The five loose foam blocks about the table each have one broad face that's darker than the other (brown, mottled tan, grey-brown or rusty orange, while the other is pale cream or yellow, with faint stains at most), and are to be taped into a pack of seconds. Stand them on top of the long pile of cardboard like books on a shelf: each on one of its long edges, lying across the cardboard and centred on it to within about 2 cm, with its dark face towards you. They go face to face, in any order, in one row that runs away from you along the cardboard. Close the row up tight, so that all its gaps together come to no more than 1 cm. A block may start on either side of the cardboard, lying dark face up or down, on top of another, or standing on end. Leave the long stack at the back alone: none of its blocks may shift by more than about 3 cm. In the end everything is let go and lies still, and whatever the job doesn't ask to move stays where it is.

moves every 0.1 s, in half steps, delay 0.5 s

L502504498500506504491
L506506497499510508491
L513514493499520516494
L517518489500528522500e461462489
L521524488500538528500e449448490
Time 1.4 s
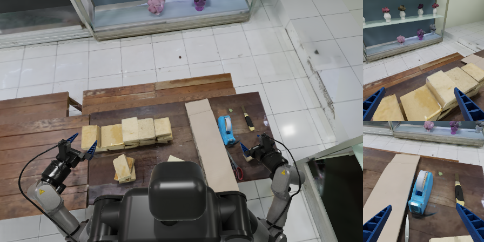C568 R594765328467558575591500540101e593743219 L391737321534528590594498466101e401746214

L519534484497544536500
L526536480497550540500
L528532482499552540500e448444520
L528532482499552540500e448436518
L526538480497550540500
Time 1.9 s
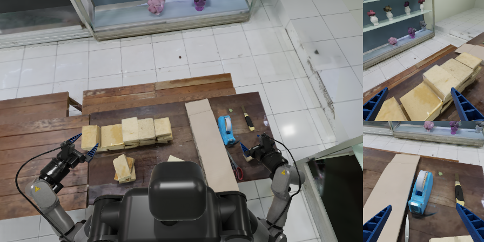C568 R594765328467558575591500540101e593743219 L394740319546534582584515447092e395741214

L528538478497552540500
L526536480497552542500e463438529
L524534480499552542500e462428525
L524534480499550542500
L526536482499550542500
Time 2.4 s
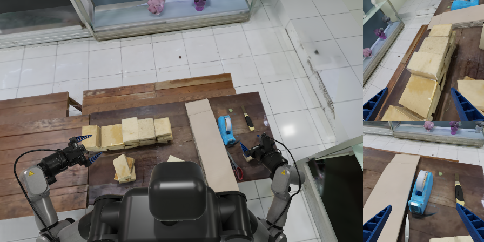C568 R594765328467558575591500540101e593743219 L402751314562558553536540415092e382726220

L528534480499554542500e477432536
L526532478499554542500e479418538
L524532480499552542500
L524534482499552542500
L525532484501552542500e497416558
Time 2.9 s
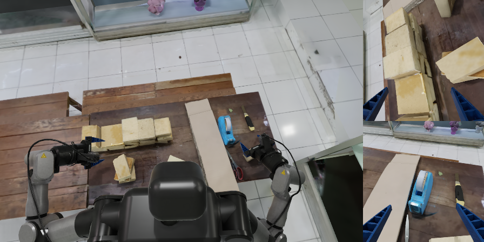C568 R594765328467558575591500540101e593743219 L408760309553581525478542412092e375711229

L525530486501552540500e503420562
L520530482501550540500
L519522490501542532500
L521518490500536526500
L514512495501526518500e509508539
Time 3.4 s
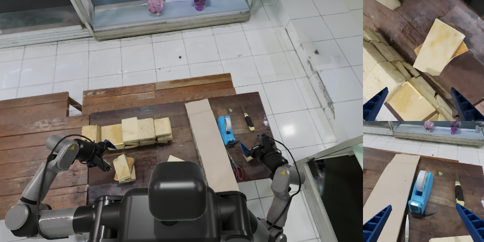C568 R594765328467558575591500540101e593743219 L413767304529596506432525431092e372699239

L512508497501518512500e506488529
L504502502502508506500
L504498500
hold
hold
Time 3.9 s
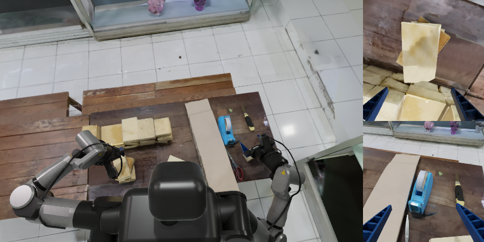C568 R594765328467558575591500540101e593743219 L417774301502600500408502460092e373696251

hold
hold
L502512500
L502524500
L504548496
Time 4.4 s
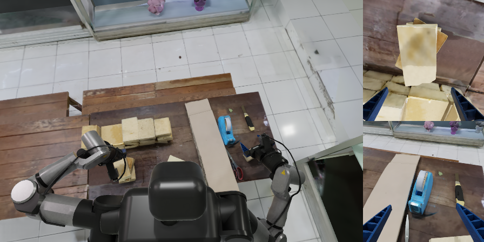C568 R594765328467558575591500540101e593743219 L417774301500600501407500462092e374696254

L502564496e503516508
L502568494e503514510
L498562496
L500554498
L500550496
L500536498
L500526498e503500508
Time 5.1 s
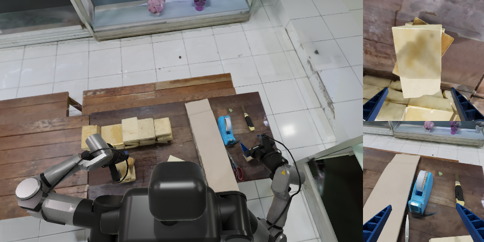C568 R594765328467558575591500540101e593743219 L418785300500600501407500462092e375700255

L500512500e501492508
L498504502
hold
hold
hold
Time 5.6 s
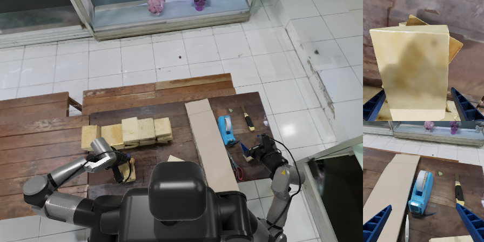C568 R594765328467558575591500540101e593743219 L418796300500600501407500462092e375704256

hold
hold
hold
L500500500500500500473
L500498500500500500473
L500498500500500500484
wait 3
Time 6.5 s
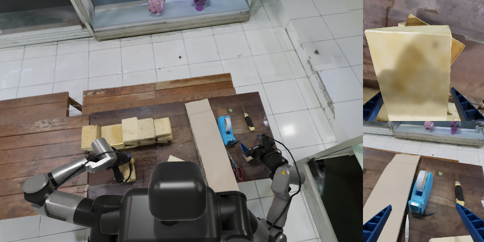C568 R594765328467558575591500540101e593743219 L418796300500600501407500462074e376704257

R488496497502494498495 L500492500500502500495
R478492496504488498495 L500484500500502500495
R456486492508478497494 L506468502500502496495
R441482489512470495494 L512458503500502494507
R417478483519458492494e509488489 L533448513501504486500
R403476480523450490494e515484493 L553444518502506478500
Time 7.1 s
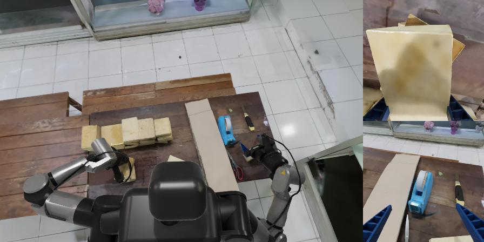C568 R593765328465557574590499543098e593743218 L418795300500600501407501462065e375702256

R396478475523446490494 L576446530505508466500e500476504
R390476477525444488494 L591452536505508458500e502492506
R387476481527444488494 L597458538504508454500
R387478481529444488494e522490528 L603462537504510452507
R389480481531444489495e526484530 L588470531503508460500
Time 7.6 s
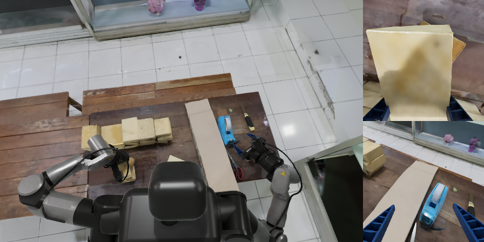C568 R576760325447550569573485567089e594742219 L425785302511599500407510465065e375699256

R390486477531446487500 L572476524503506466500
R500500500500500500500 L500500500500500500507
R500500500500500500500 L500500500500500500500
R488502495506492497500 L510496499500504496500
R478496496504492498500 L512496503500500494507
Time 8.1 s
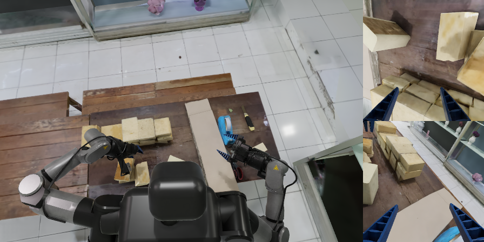C568 R549754319423542547530459586079e596741223 L449774310548588501415546474060e376700258

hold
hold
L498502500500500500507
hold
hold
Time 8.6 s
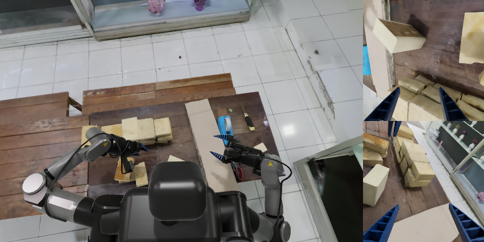C568 R543754318420542542521453586079e598741225 L453773311553585501418552476056e376702259

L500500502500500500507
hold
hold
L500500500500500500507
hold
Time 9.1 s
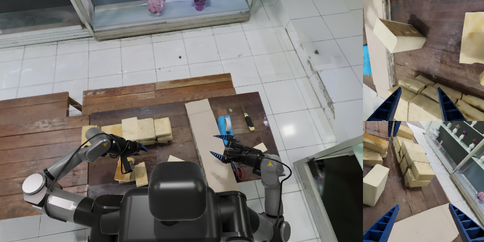C568 R543754318420542542521453586079e598741226 L453773311553585501418552476053e376702259

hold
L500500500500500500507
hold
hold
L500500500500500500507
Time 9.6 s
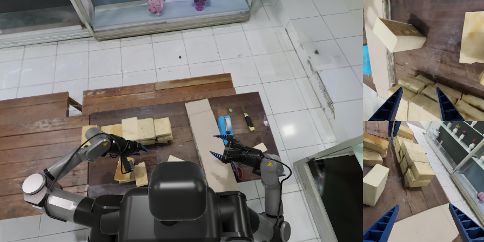C568 R543754318420542542521453586079e598741226 L453773311553585501418552476048e376702259

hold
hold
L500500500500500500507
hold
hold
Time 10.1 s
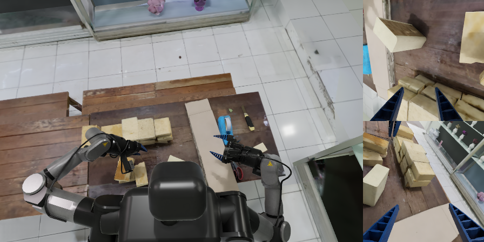C568 R543754318420542542521453586079e598741226 L453773311553585501418552476045e376702259

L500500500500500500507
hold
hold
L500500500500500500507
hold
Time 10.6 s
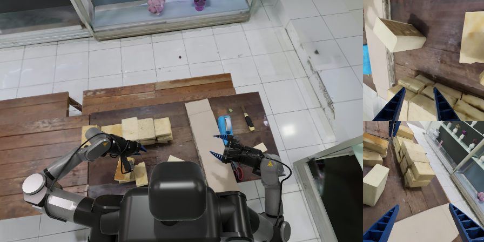C568 R543754318420542542521453586079e598741226 L453773311553585501418552476041e376702259

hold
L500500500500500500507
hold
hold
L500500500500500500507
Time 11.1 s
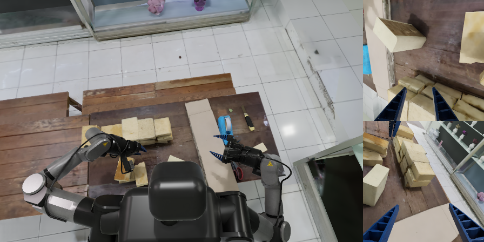C568 R543754318420542542521453586079e598741226 L453773311553585501418552476037e376702259

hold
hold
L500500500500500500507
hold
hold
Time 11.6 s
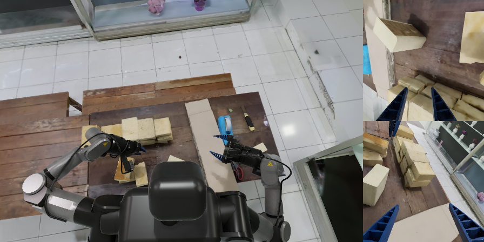C568 R543754318420542542521453586079e598741226 L453773311553585501418552476033e376702259

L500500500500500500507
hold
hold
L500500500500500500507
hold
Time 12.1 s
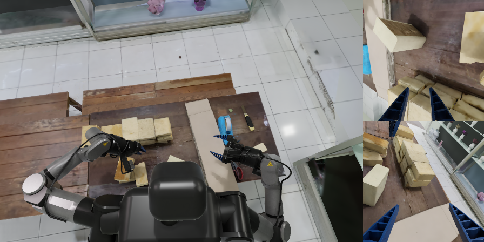C568 R543754318420542542521453586079e598741226 L453773311553585501418552476030e376702259

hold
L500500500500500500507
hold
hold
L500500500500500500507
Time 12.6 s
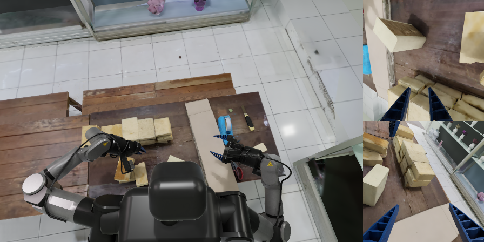C568 R543754318420542542521453586079e598741226 L453773311553585501418552476025e376702259

hold
hold
L500500500500500500507
hold
hold
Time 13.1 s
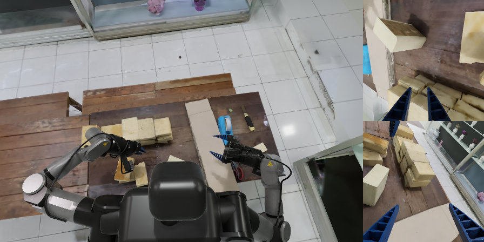C568 R543754318420542542521453586079e598741226 L453773311553585501418552476021e376702259

L500500500500500500507
hold
hold
L500500500500500500507
hold
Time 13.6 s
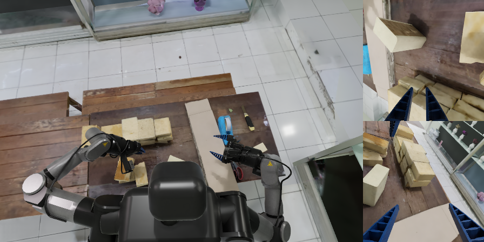C568 R543754318420542542521453586079e598741226 L453773311553585501418552476018e376702259

hold
L500500500500500500507
hold
hold
L500500500500500500507
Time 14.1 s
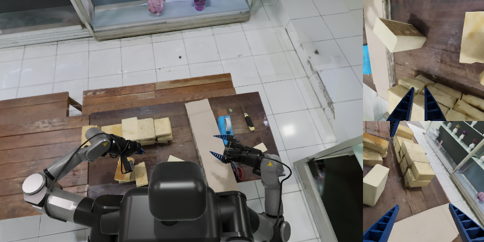C568 R543754318420542542521453586079e598741226 L453773311553585501418552476014e376702259

hold
hold
L500500500500500500507
hold
hold
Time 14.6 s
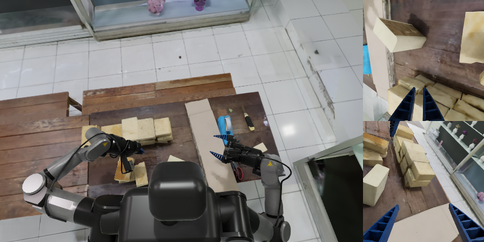C568 R543754318420542542521453586079e598741226 L453773311553585501418552476010e376702259

L500500500500500500507
hold
hold
L500500500500500500507
hold
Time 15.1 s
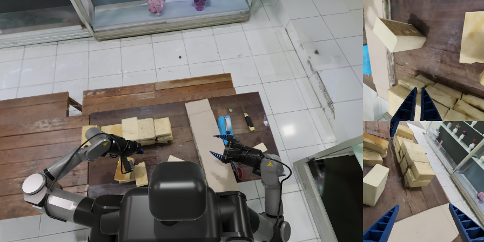C568 R543754318420542542521453586079e598741226 L453773311553585501418552476007e376702259

hold
L500500500500500500507
hold
hold
L500500500500500500507
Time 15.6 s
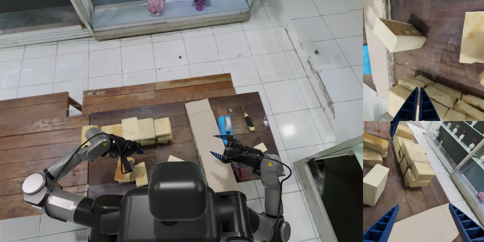C568 R543754318420542542521453586079e598741226 L453773311553585501418552476002e376702259

hold
L500500500500500500540
L500500500500500500540
L500500500500500500540
L500500500500500500540
L500500500500500500540
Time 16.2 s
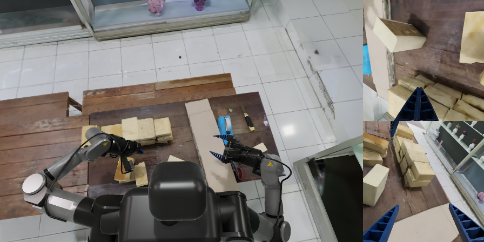C568 R543754318420542542521453586079e598741226 L453773311553585501418552476000e376702259

L500500500500500500529
L500500500500500500513
hold
hold
hold
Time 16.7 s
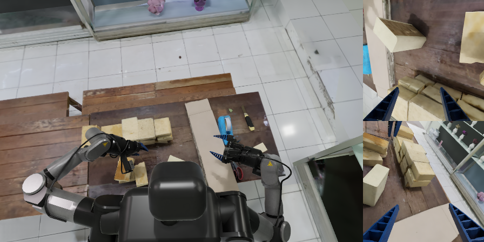C568 R543754318420542542521453586079e598741226 L453773311553585501418552476077e376702259

R495510492498500504500 L492502497500504504512
R489520485494500505500 L484506495501506508512
R476542470487502513500e489498465 L467516489503512518507
R467558459483504517500e482500454 L453522482504516524500
R457584440474506522500 L438526479505522533500
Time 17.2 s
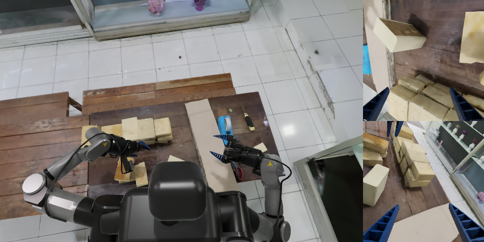C568 R543754318420542542521453586079e597741224 L453773311553585501418552476092e376702259

R447596433472508526500 L426532474505526539500
R444602429468508527500 L422532474507526541500
R444600427468508527500 L420532471507526541500
R453584438474506524500 L432528474505522535500
R460570449478506520500 L442524479504518528500
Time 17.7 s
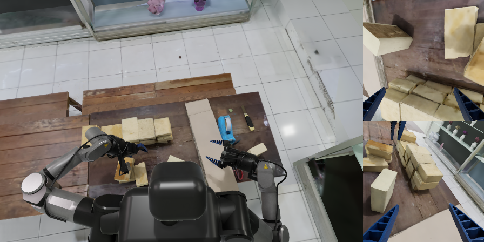C568 R535767309415536539528468591079e591743217 L442778308535594499407534490100e376700260

R473548466485504515500 L459518485502514520500
R480532474489502511500e493500493 L471512488501510514500
R491514489494502505500e502496496 L485506491499504508500
R497508494 L493502493e500488502
L496502496e500488502
